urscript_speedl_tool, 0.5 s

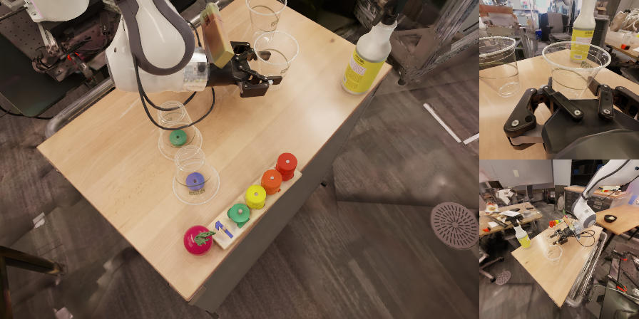R 83 553 514, 91 28 30, 31 0 -95, 72. Camera 601, 1 89 45, 100 -1 0

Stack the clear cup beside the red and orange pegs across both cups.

speedl(in_tool([0.146, 0.026, -0.088, 0.00, 0.05, -0.20]), a=5)
rq_move(44)
